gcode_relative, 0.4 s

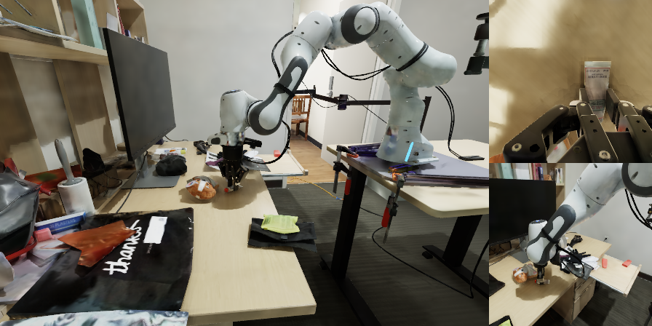R 678 31 14, 0 0 -100, -68 74 0, 25. Camera 740 813 397, -12 -93 -35, -99 13 0

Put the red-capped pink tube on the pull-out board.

G91 G1 X0.8 Y0.0 Z31.8 A0.0 B0.0 C0.0 S0.0
